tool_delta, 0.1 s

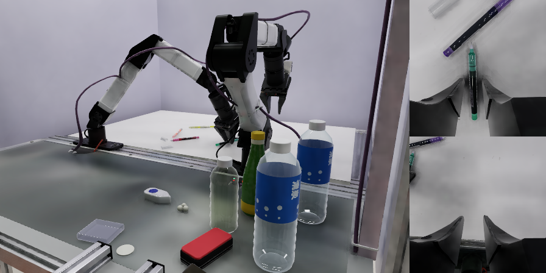R 231 167 985, 22 82 52, 92 1 -40, 32. L 96 307 1126, 42 83 36, 63 2 -77, 30. Camera 325, 0 26 97, 100 0 0

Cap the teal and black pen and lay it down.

R500500500500500500501 L495499504501499500499
